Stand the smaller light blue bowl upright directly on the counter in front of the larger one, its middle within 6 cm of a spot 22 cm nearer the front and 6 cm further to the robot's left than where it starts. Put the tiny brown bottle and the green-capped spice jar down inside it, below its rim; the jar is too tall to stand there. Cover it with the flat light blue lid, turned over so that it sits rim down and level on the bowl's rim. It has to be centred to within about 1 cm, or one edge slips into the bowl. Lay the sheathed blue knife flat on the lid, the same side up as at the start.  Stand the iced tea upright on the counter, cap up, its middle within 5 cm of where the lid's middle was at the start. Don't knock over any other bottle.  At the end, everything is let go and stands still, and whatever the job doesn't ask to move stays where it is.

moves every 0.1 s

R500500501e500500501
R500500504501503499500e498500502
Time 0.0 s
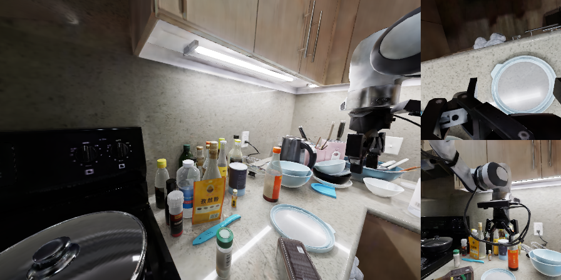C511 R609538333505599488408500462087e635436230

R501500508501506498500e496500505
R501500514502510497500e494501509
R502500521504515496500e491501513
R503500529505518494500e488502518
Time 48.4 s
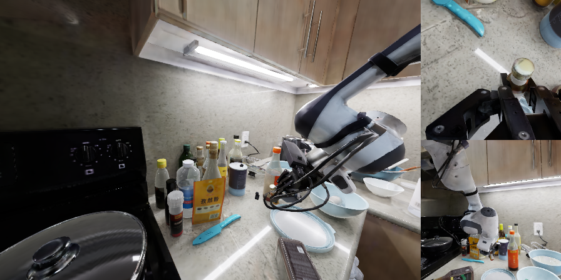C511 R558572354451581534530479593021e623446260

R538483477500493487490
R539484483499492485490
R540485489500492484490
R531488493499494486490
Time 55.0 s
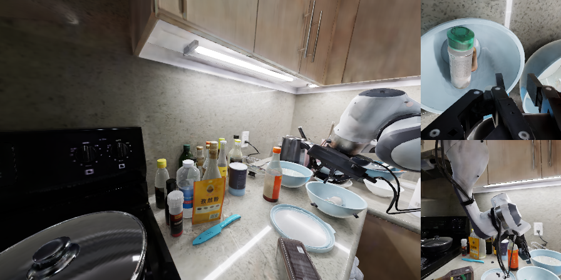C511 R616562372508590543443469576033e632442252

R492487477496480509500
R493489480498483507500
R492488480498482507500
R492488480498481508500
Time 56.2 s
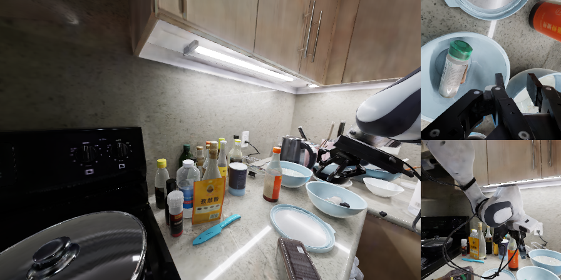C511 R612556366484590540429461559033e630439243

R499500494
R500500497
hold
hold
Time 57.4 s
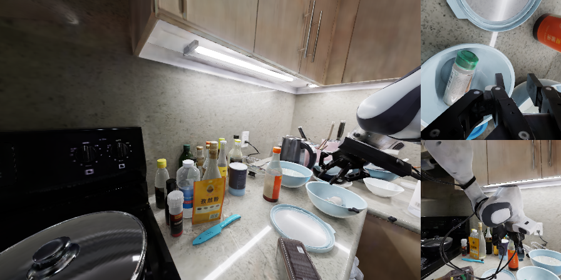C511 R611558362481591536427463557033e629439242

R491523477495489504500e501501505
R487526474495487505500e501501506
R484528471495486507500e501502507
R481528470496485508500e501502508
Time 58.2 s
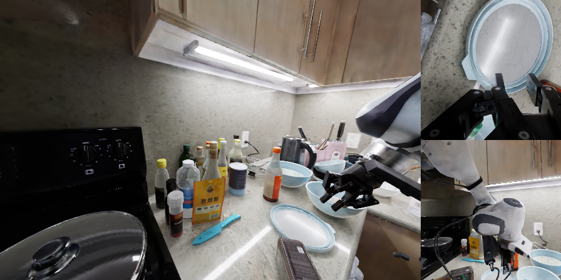C511 R599572343457588520420453538033e629439243

R480517479502488509500e499502508
R483514483503490508500e499502508
R485512486503491507500e498502507
R489510489503493505500e498502507
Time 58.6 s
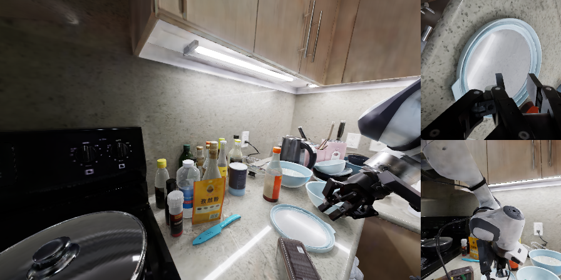C511 R593575337447583517422444527033e629439244

R494509493502496503500e498502506
R498507497e498502505
R500506499
R501506500
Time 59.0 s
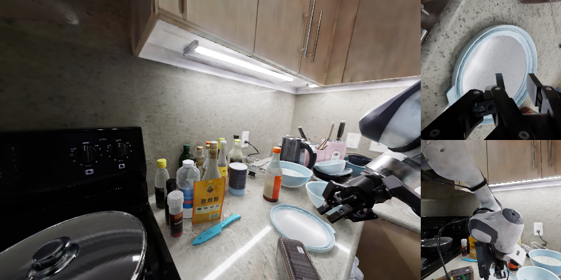C511 R592575336445581517422442524033e629439244

R502506500
R503506500
R503506500
R502504501
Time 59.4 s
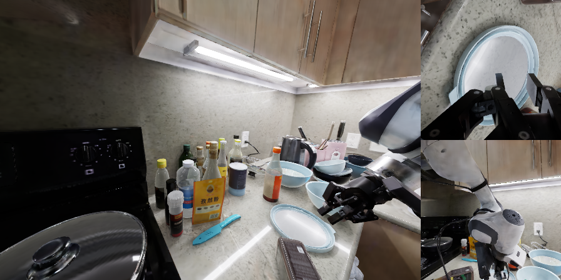C511 R592576336445582517422442525033e629439245

R501503501
R500501502
R500500502
R500499503
R500499503
R500499503
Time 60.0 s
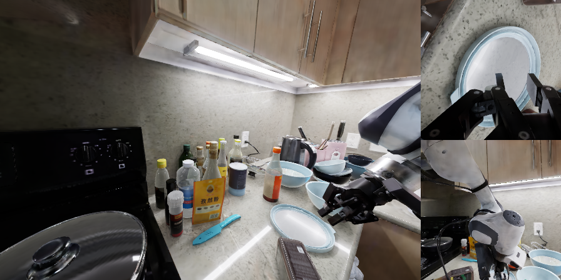C511 R592577336445582517422442525033e629439245

R500499502
hold
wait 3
R490509506
R479518512
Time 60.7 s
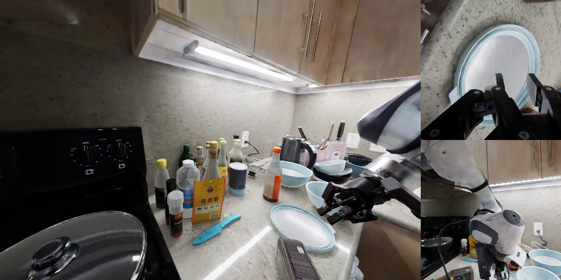C511 R592577336445582517422442525033e629440246

R479518512
R473524515
R471526518
R477521516
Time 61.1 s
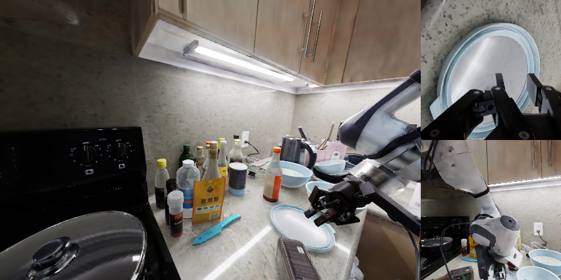C511 R584582340445582517422443525033e626443254

R486522509
R495522503
R501518498
R504514494
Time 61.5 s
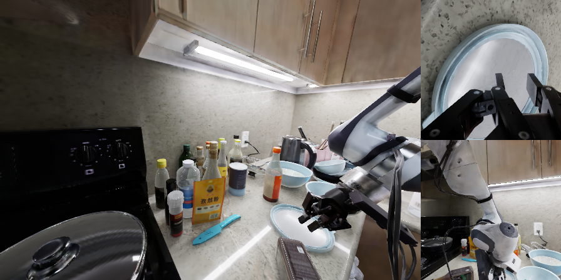C511 R582589341445582516422443525033e625446260

R507508487
R510503480
R514501472
R517498467
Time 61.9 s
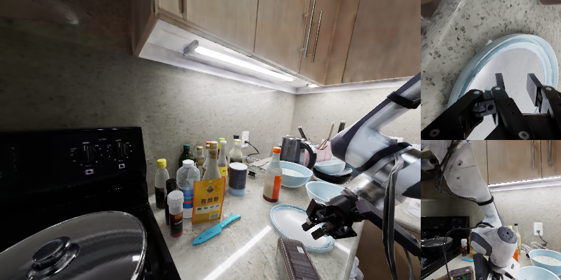C511 R584592337445582516422443525032e625446260

R519494464
R519492461
R519492459
R518492459
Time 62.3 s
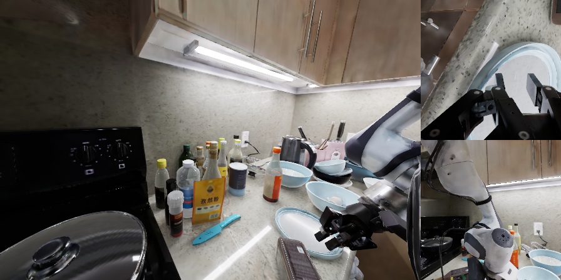C511 R588592328447583517421444525032e626443256

R517492459
R516492459
R516491459
R515491459501499503500
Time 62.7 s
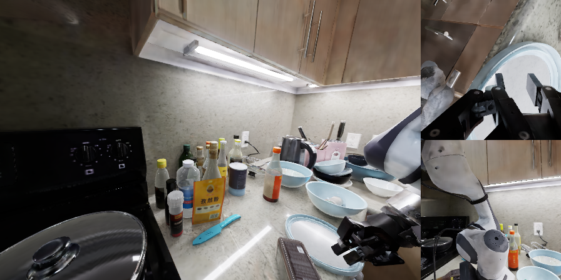C511 R593592319447583517421445525032e627441250

R513491464501499503500
R511491470501499503500
R508492477501500503500
R505492483501500503500
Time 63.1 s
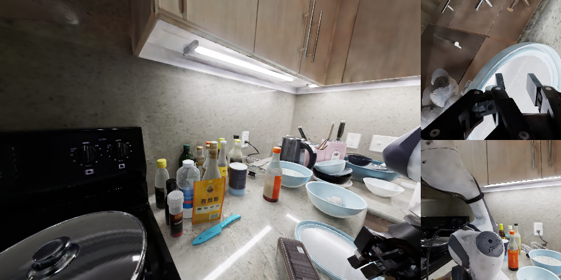C511 R596592312448584516420445525032e628439245

R503481488501500504500
R501470491501500504500
R513464499501498505500
R525461504501497506500
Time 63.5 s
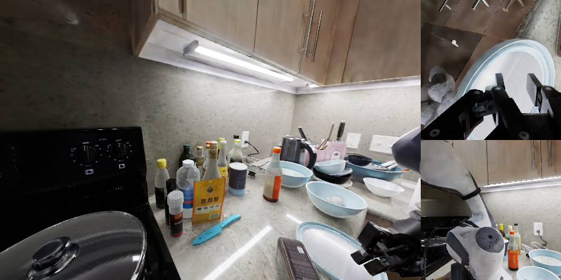C511 R597587313446583517421444522032e629438239

R535462508501497507500
R539465508500497507500
R527475502499498505500
R514484497498498504500
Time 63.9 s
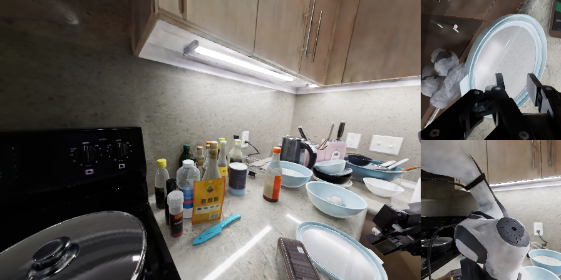C511 R608579317442580518423439519032e632437233

R502491494497499503500
R497494493497499502500
R497495493497499502500
R498495493497499502500
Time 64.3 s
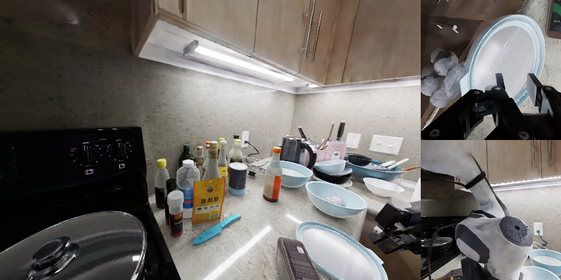C511 R608578316441579516423439518032e632437232

R499495495497500502500
R500496497
R501497498
R501499498
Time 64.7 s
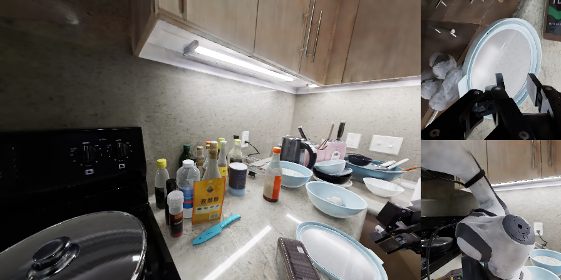C511 R608577316440578515424438520032e632437231

R500500498
R500501498
R500501498
R500501498
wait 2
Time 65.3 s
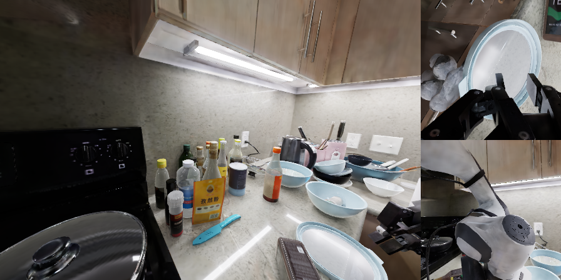C511 R608577315440578515424438520032e632437231

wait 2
R508504502502498506500
R516508503503496513500
R525513505504495519500
R531518510505494522500
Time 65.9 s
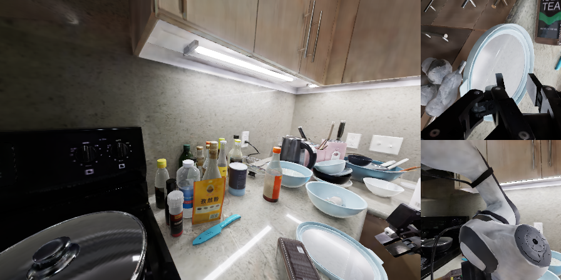C511 R610576314432572514430431518032e634437232

R534522514505494523500
R533525516505493523500
R533528517505493523500
R532529517506493523500
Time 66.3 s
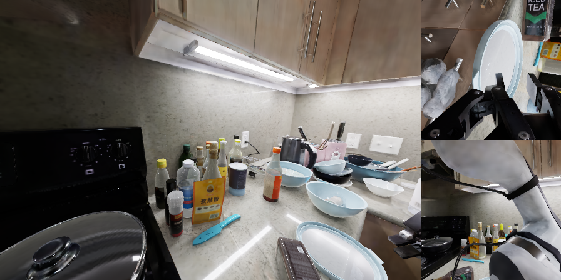C511 R619578315415551513450414511032e644443252

R527532515506493523500
R522534514506493523500
R511538511505493523500
R502541509505494523500
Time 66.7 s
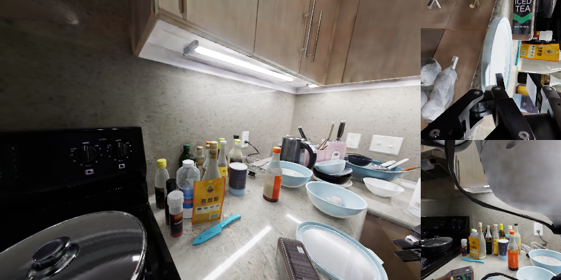C511 R624583316405529510471404506032e656454269

R499536508504495517500
R492530509504497512500
R489523510504498508500
R488515511504499505500
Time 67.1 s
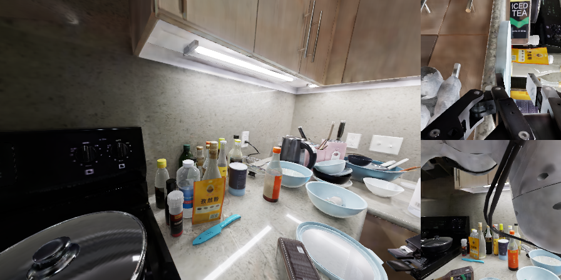C511 R622590316402517507483402505032e662466280

R489512512505500504500
R491510512505501503500
R492511512504501503500
R492512512504502503500
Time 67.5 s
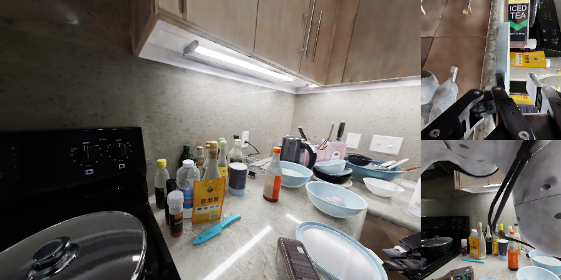C511 R619591316401515505486401504032e662468281

R491513513504502503500
R492513513504503503500
R495512512504503502500
R497511512504503502500
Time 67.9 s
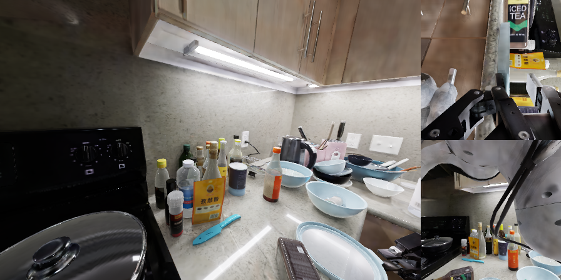C511 R617591317401513504487401504032e662469282

R499510511504504501500
R499510512504504501500
R499509511504504501500
R499509508503503501500
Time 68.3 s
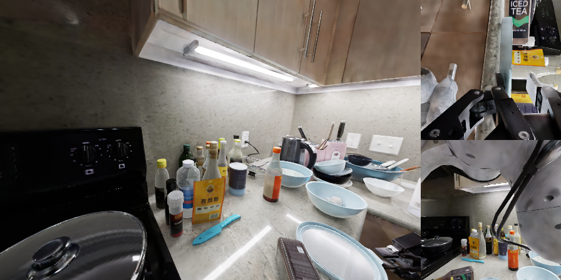C511 R617592319401512507488401502032e662470283

R499507505
R499504503
R499501502
hold
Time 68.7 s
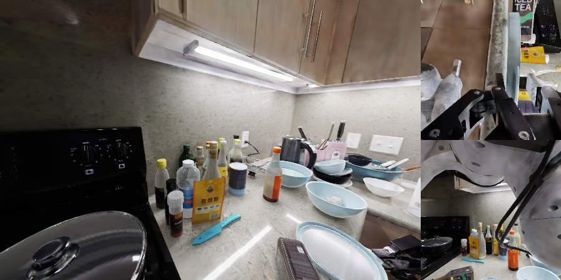C511 R616594320401511508489401501032e663473284

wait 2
R500498499
R501498499
R501498499
R501498499
R501498499
R501498499
R501498499499500499467
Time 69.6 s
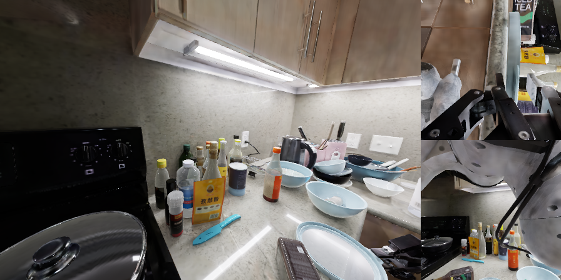C511 R616594320401511508489401500032e663473285

R501499499499500499467
R500499498499500499471
R500500498499500500481
R499500497499499500485
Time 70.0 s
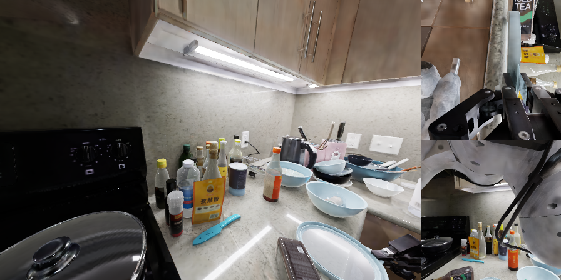C511 R617594320401512508488401500015e663472284

R499500498499499500485
R499500499499499500485
hold
hold
hold
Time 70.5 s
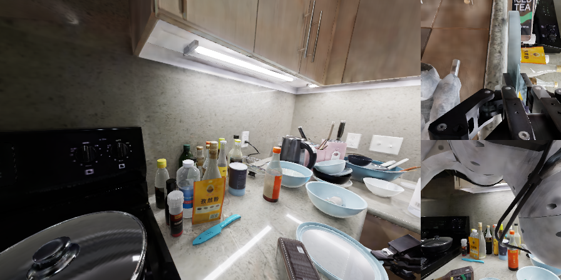C511 R616594320401512508489401501014e662472284

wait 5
R501479499
R501457500500500500490
R502437503501503501490
R504424505501505502490
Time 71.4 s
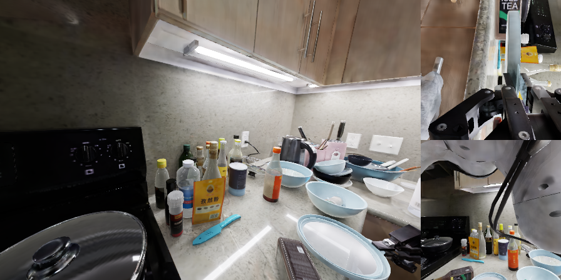C511 R616584321401511507489401501014e660466280

R505420506501507503490
R507420508501510504490
R505443505478511506490
R503466504456511508490
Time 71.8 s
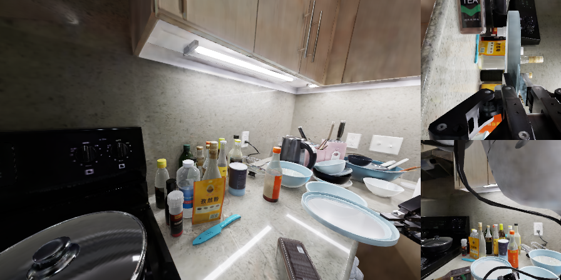C511 R618565323401509511492401506014e656454268

R501484503439511510490
R499494504431511512490
R499498505428511512490
R499499506426510513490
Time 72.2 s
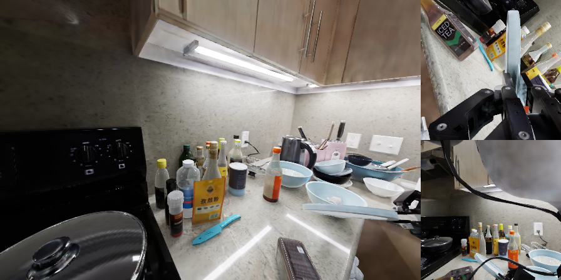C511 R618562322401509513503431573014e655451265

R499498507425510513490
R499498507425510513490
R500498507425510512490
R500498507424510512490
